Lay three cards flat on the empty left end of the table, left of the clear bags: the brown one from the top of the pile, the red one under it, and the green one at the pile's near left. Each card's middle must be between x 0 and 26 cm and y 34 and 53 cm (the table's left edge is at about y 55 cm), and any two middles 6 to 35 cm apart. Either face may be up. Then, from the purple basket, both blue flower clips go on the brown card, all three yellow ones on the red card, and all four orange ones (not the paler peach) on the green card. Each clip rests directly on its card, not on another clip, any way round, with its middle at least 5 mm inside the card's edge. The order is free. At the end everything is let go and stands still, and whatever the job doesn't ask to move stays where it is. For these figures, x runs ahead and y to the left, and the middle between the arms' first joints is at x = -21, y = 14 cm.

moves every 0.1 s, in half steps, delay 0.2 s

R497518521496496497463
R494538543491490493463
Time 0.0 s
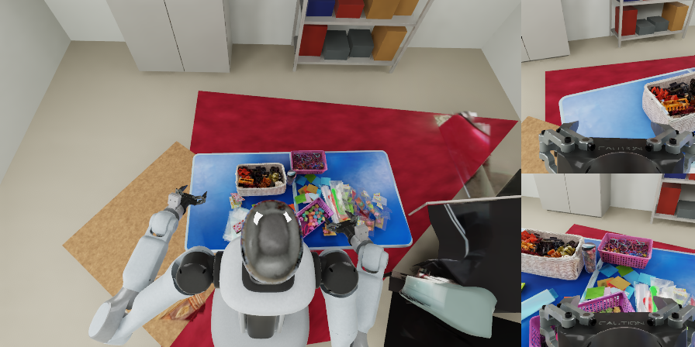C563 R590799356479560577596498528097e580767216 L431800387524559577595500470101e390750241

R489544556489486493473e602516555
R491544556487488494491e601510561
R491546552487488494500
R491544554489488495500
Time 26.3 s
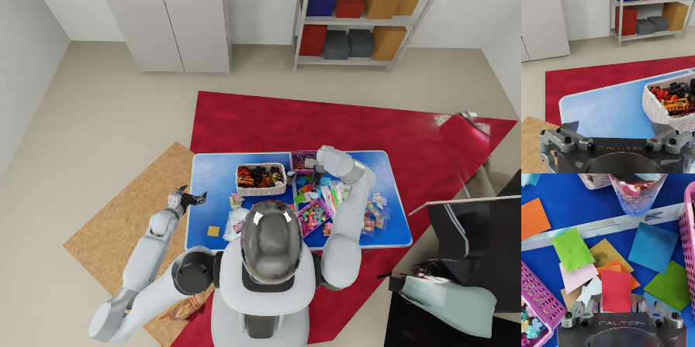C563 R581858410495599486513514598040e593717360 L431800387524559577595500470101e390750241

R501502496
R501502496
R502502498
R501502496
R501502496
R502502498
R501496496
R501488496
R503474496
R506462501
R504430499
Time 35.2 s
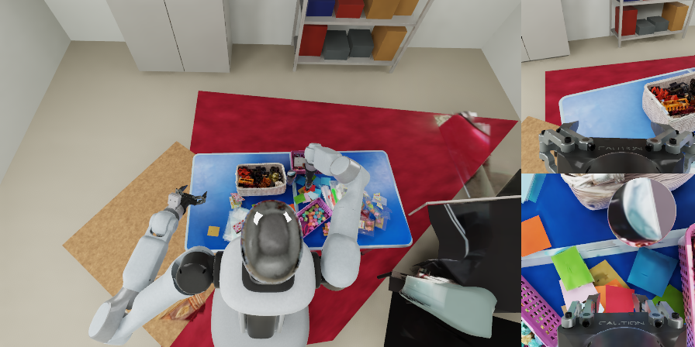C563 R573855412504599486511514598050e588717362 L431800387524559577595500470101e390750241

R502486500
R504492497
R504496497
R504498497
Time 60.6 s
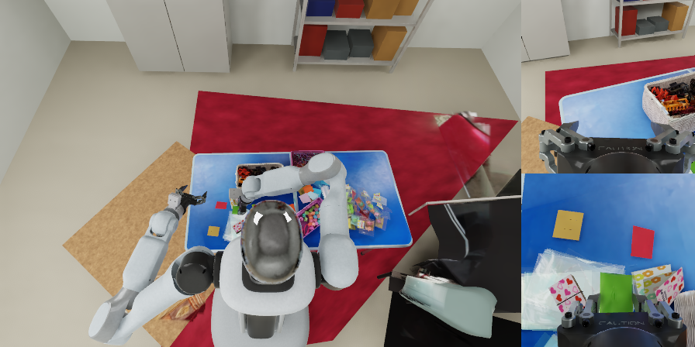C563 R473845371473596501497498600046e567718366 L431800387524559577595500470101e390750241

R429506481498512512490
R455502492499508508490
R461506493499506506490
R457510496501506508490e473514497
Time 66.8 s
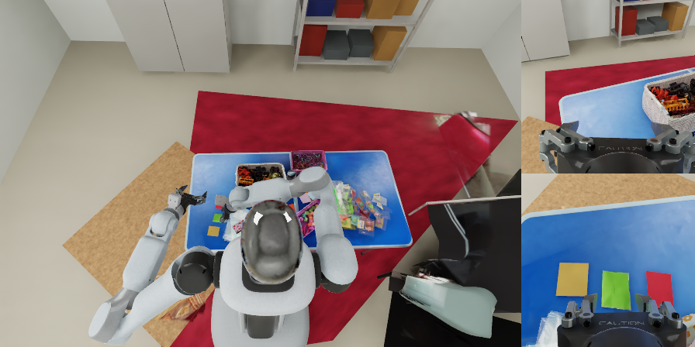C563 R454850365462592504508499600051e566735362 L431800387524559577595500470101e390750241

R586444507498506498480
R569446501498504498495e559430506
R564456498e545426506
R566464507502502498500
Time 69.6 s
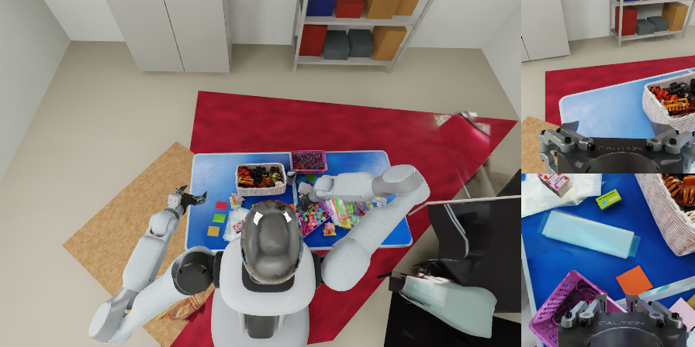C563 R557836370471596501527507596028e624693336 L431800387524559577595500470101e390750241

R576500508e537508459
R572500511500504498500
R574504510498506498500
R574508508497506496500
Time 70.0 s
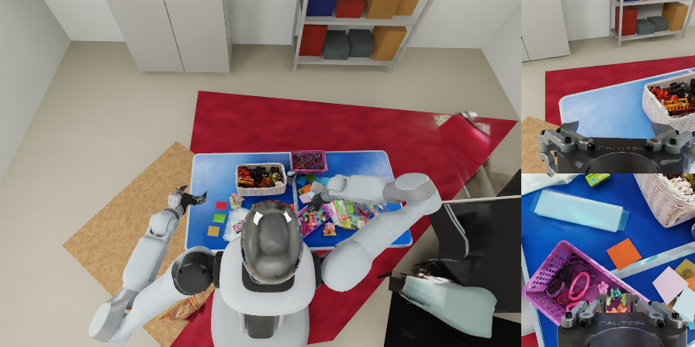C563 R570837371472596501529508595028e629693330 L431800387524559577595500470101e390750241

R547506508
R525522507e509522495
R517538504e504532503
R518542500
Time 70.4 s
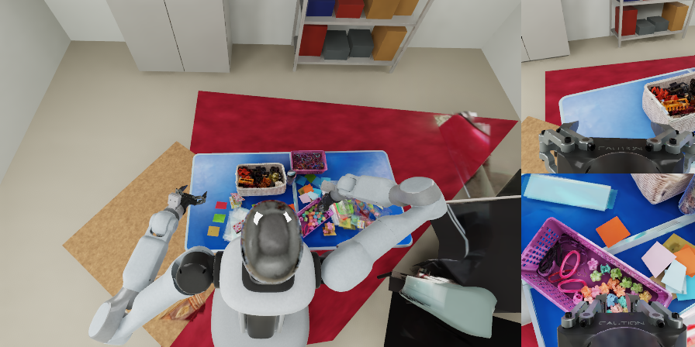C563 R579839372474596501531508595028e631694328 L431800387524559577595500470101e390750241

R508534503
R499526504
R494522503
R494518503
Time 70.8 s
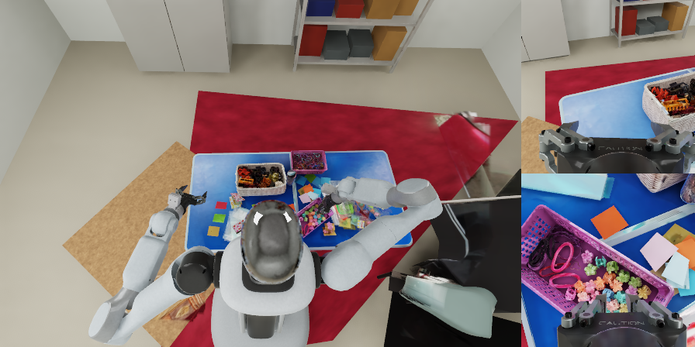C563 R581846372474596500532508594028e631699330 L431800387524559577595500470101e390750241

R496514503
R496512503
R498512502
R496512503
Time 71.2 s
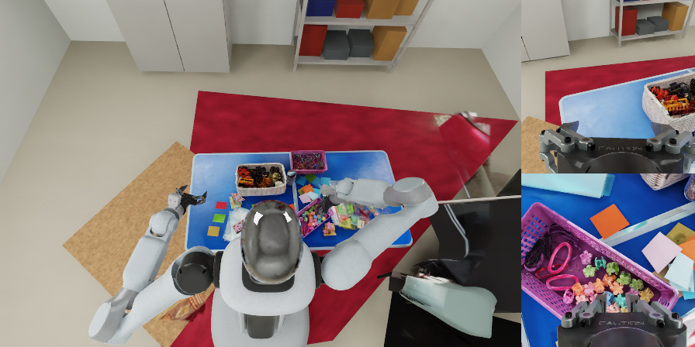C563 R580849372474596500532508594028e630700331 L431800387524559577595500470101e390750241

R496512503
R498508502e502512498
R500504502e505510495
hold
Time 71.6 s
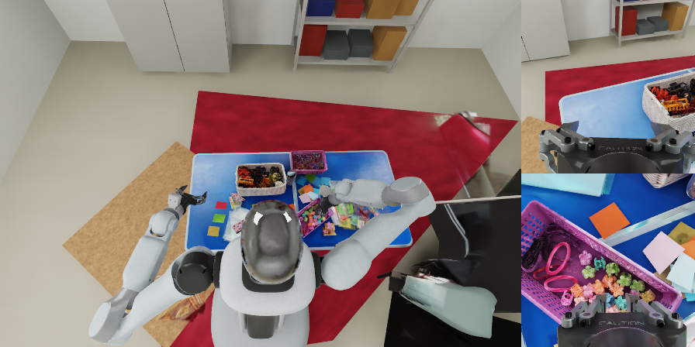C563 R579851372474596501532508594028e629702332 L431800387524559577595500470101e390750241

hold
hold
R502506500
R500510500
R498512500
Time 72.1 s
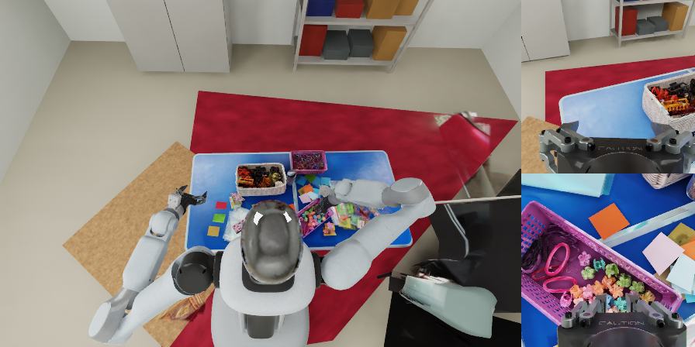C563 R580851372474596500532508594028e629703332 L431800387524559577595500470101e390750241

R496508503
R494506503
R494508503
R494510503
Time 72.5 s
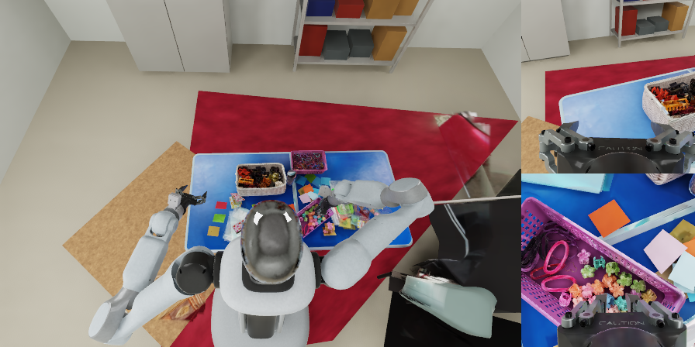C563 R580853372474597500532508594028e629704333 L431800387524559577595500470101e390750241

R496508503
R496508503
R494508503
R494508501
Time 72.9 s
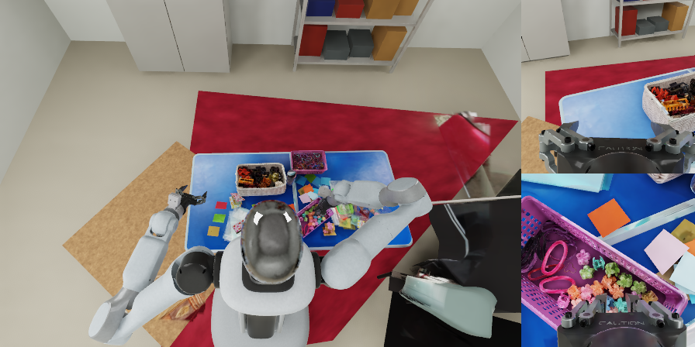C563 R579855372474597500532508594028e628705334 L431800387524559577595500470101e390750241

R494510503
R494512503
R494510503
R496506501
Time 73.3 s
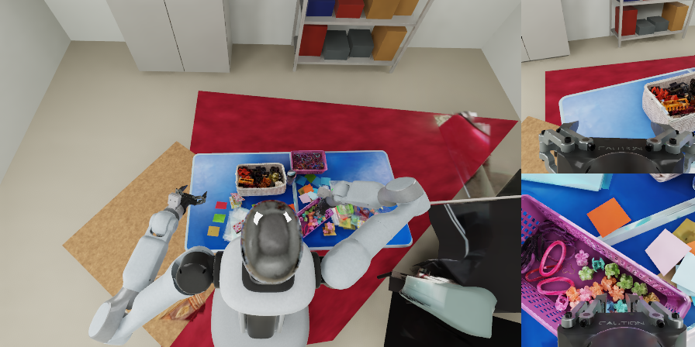C563 R578857372474597500532508594028e628706335 L431800387524559577595500470101e390750241

R496504503
R496502503
hold
hold
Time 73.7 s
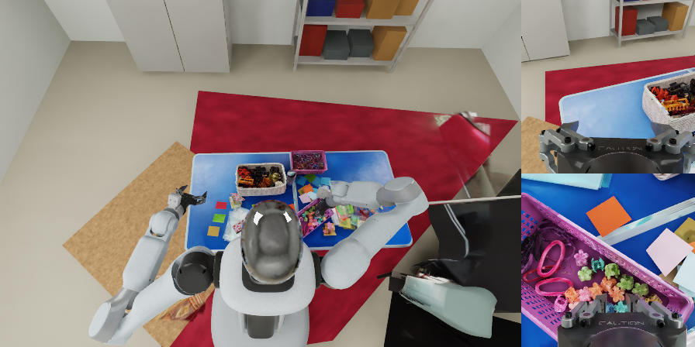C563 R578858372474597500532508594028e627707335 L431800387524559577595500470101e390750241

hold
hold
hold
R500500500500502500481
R500500500500502500481
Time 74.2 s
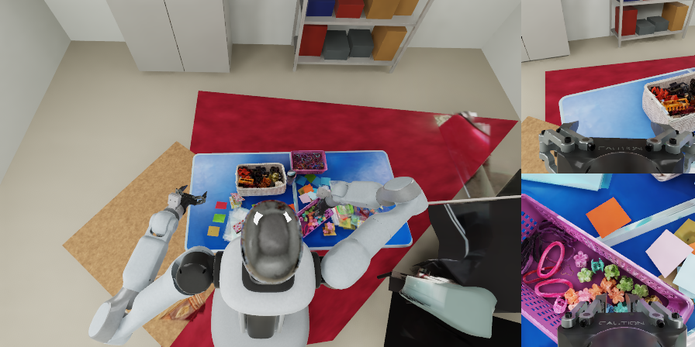C563 R578858372474596500532508594028e627707335 L431800387524559577595500470101e390750241

R500500498500500500488
R502500498500500500489
R502500498500500500489
hold
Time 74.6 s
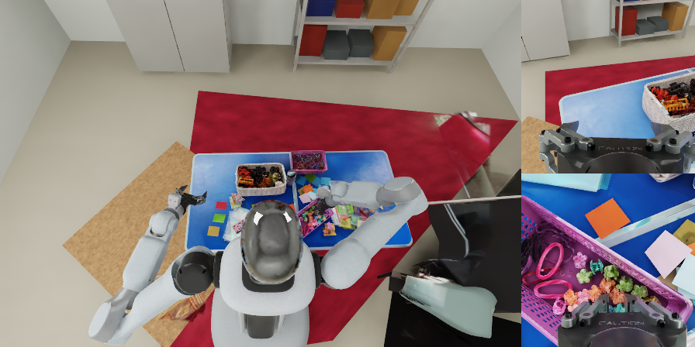C563 R578858373474596501533508594021e627707335 L431800387524559577595500470101e390750241

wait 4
R500494500
R500488500
R500480502
R500474500
R500468500
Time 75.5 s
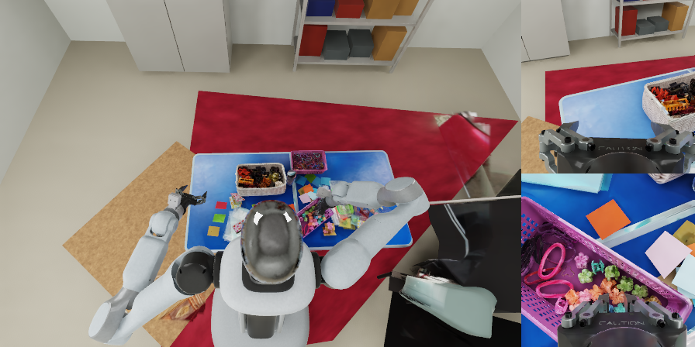C563 R578856373474596501533508594021e628706334 L431800387524559577595500470101e390750241

R500462500
R490432501
R480404501
R452426500500502502490e522480465
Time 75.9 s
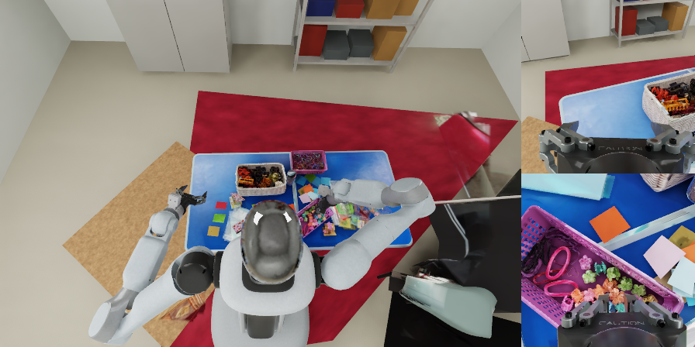C563 R577844372474597500533508594021e631701330 L431800387524559577595500470101e390750241

R433462497501504504490e508504487
R451486492
R453496494500502502490
R439500496502506502490
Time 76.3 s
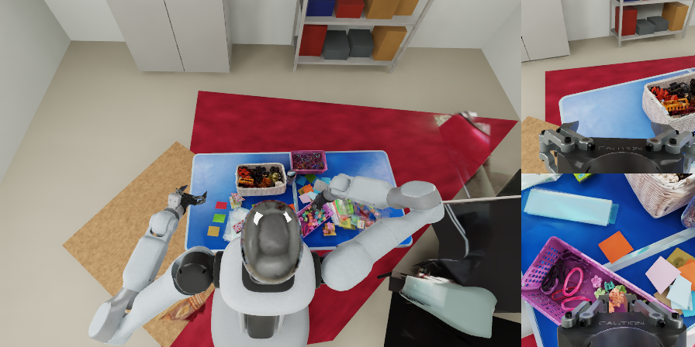C563 R568836372473596502535508593021e632699327 L431800387524559577595500470101e390750241

R420498490501504504490
R422500488499504504490e472506536
R422502490500504502490e469504540
R426502490500504502490
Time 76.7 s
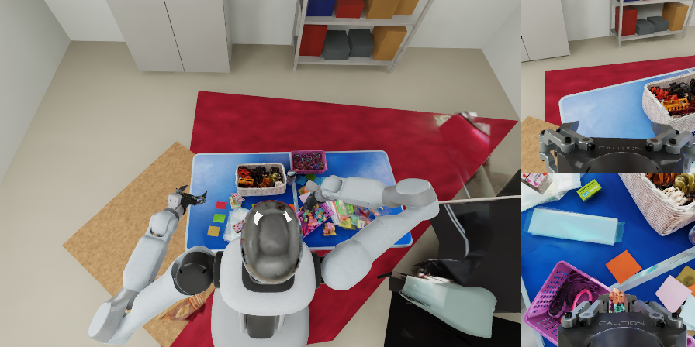C563 R554836372471596504540508591021e629700332 L431800387524559577595500470101e390750241

R424502488499504504490
R424504490500504502490
R424504490500504502490e458508546
R424504488e452504547
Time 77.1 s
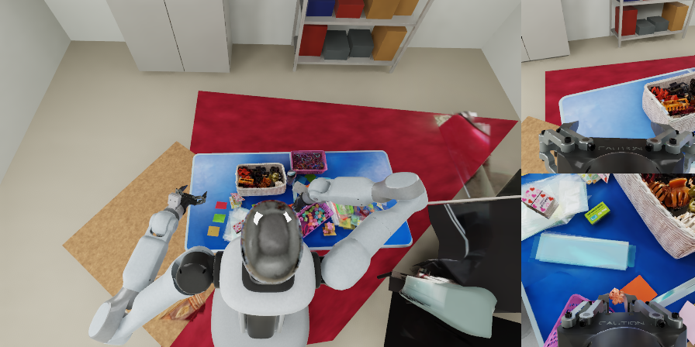C563 R541837371471595506543507590021e623702339 L431800387524559577595500470101e390750241

R428506491500502502490
R426506492501504504490
R424508490501504504490
R422508490e441510544
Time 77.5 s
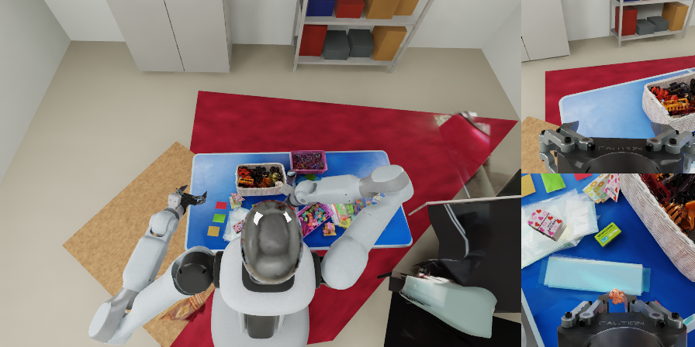C563 R526838369469595507546508589021e614705347 L431800387524559577595500470101e390750241

R422508490500504502490e435508543
R429508497502504502490
R429508495500504502490
R427508494500506502490
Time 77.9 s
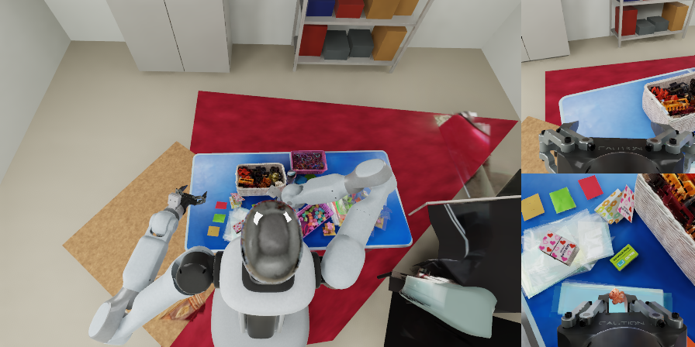C563 R509840367468594509549508587021e602710355 L431800387524559577595500470101e390750241

R425508496
R425510494501504504490e439520526
R425508496e438522522
R429510495500504502490
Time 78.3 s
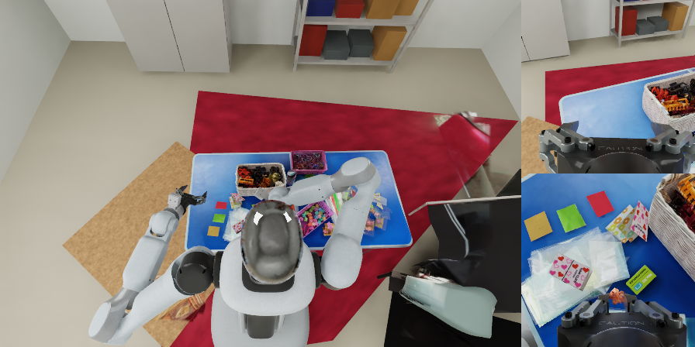C563 R494841366467594511552508585021e592715360 L431800387524559577595500470101e390750241

R427508496
R425508496500506502490
R425508496500506502490
R425510494501506504490e456552502
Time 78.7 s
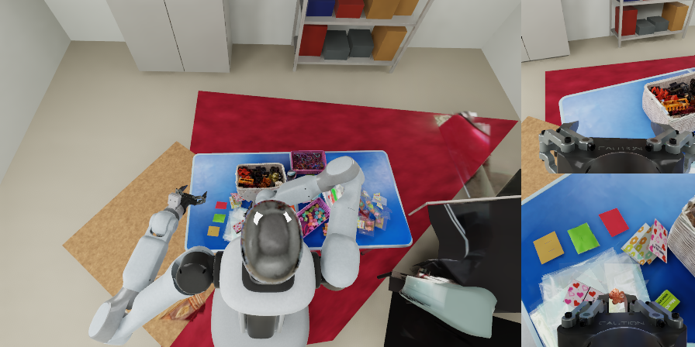C563 R480843365467593512554508583021e581722363 L431800387524559577595500470101e390750241

R425508496501506504490e461560497
R426510492500506502490
R422508492501506504490
R424508492501508504490
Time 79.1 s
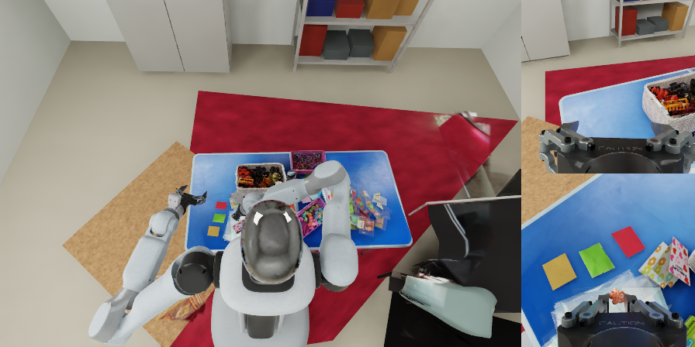C563 R467845364466593514557508582021e572729363 L431800387524559577595500470101e390750241

R457506498500506502490e480546488
R459504497e486548486
R457508498498506502490
R451504494
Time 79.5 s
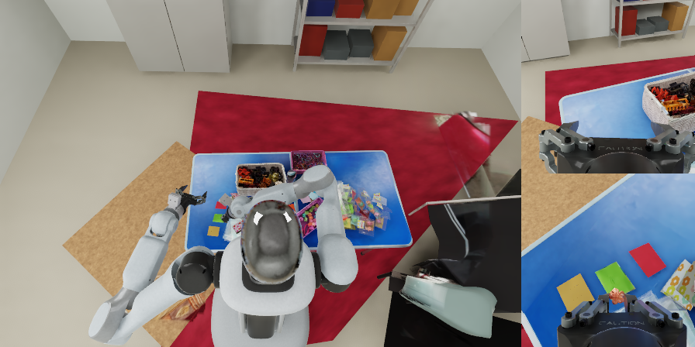C563 R456846363465592516560509580021e564736362 L431800387524559577595500470101e390750241

R471504496
R482510502e490528489
R482514502e492532487
R482516498
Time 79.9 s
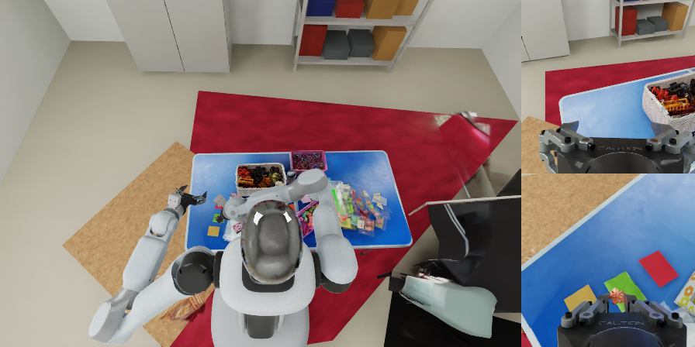C563 R450847363464592517561509579021e560742360 L431800387524559577595500470101e390750241

R484510500500502500490
R486508502
R488508500
R488508500
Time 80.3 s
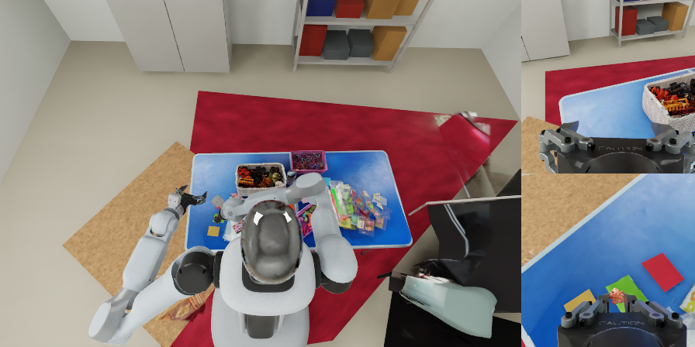C563 R447850363465592517561509578021e559747358 L431800387524559577595500470101e390750241

R488508500
R488508500
R492504499
R496502499
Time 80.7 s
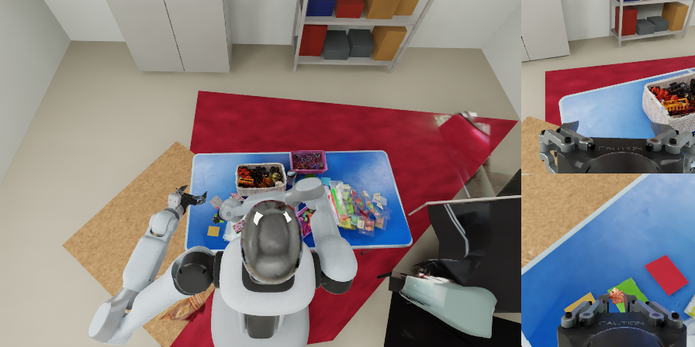C563 R445852363465592517561509578021e559752356 L431800387524559577595500470101e390750241

hold
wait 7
R498504500
R498508500
R500510500
